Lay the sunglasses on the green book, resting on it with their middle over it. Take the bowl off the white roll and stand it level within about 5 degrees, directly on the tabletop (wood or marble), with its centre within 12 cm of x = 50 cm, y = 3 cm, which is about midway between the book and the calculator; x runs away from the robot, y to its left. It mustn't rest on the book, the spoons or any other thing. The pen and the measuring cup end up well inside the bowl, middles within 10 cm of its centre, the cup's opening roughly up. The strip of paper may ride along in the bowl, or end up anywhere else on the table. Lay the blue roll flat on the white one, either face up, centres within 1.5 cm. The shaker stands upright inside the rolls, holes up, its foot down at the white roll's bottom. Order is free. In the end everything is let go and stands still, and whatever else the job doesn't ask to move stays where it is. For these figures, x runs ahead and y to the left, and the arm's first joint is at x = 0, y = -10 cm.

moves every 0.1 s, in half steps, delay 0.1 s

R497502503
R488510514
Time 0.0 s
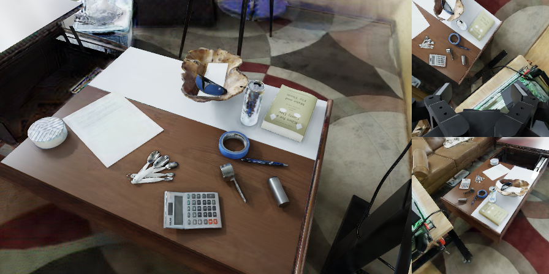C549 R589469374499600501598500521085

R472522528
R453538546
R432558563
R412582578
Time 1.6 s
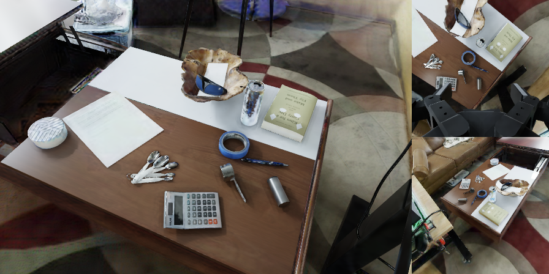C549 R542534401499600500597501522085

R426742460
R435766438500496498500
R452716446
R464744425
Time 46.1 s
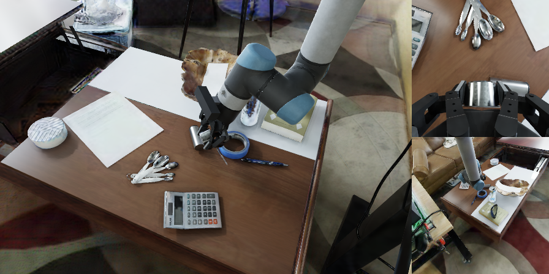C549 R501647386467594502459483590045

R517330666556466450490
R527322653552468449490
R532320640548468450490
R531346613540474457490
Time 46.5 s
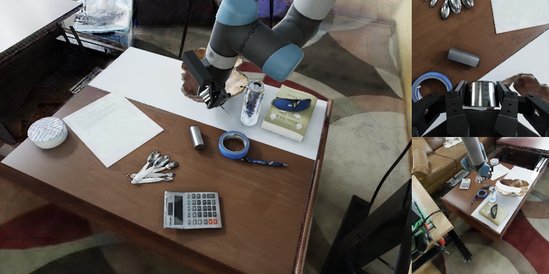C549 R503626406485596522442473577045

R524390576526482470490
R515434545515488481490
R509466523507494489490
R506484510503496495490
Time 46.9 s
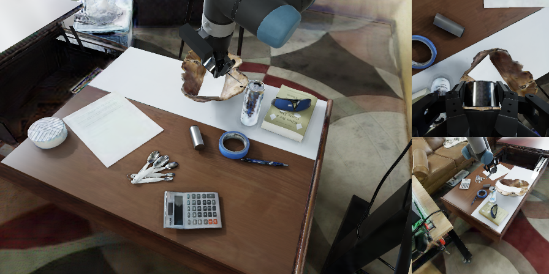C549 R505613415495595532434473570045

R505494503
R504498501
hold
hold
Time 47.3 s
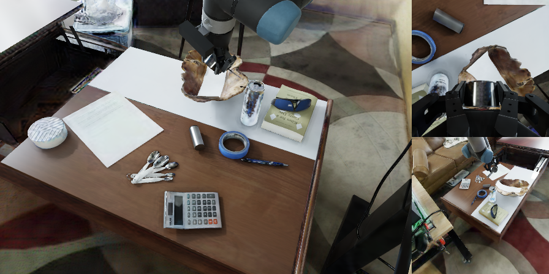C549 R506613416496594533433473569045

R499508510503500497490
R499526535509494488490
R499550570519488476490
R500578605529480460490
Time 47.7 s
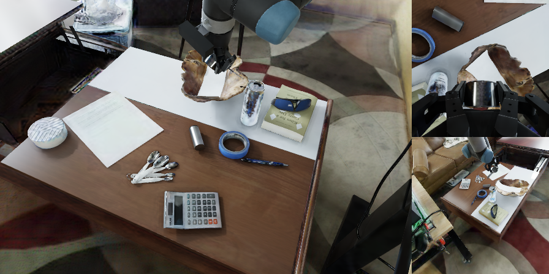C549 R506614418498594535431473567045

R505600633535474445490
R512610648540468434490
R520608646539468428490
R526598633537468427490
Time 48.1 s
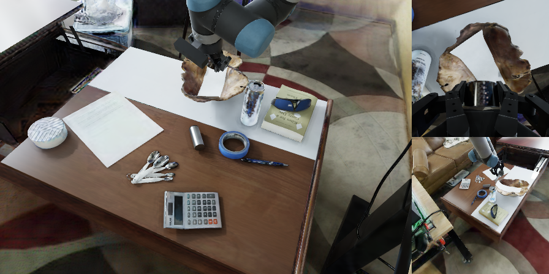C549 R506625435514586549419481555045

R528582608531474434490
R525562579524480448490
R519542548515488465490
R512528524509492480490
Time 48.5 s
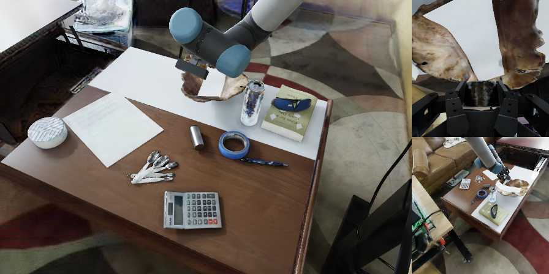C549 R509633448529573562411497545045

R508518510505496489490
R504514501
R502510499
R503510497
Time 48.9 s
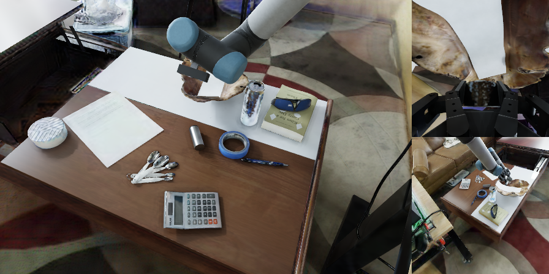C549 R510634449531571564410500543045

R501508496
R501506496
hold
hold
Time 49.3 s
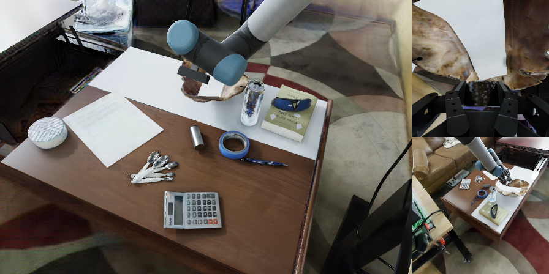C549 R510636449531570564410501543045

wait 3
R497520503
R497568503
R500616502
R502628500
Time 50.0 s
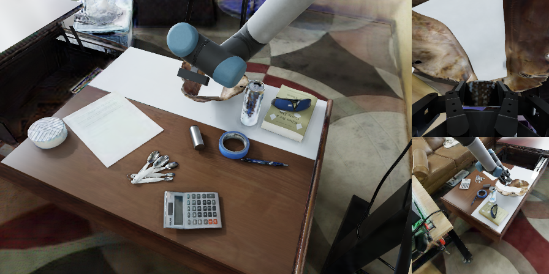C549 R510640449531570564410500543045

R502604499
R504568499
R502538499
R502518500
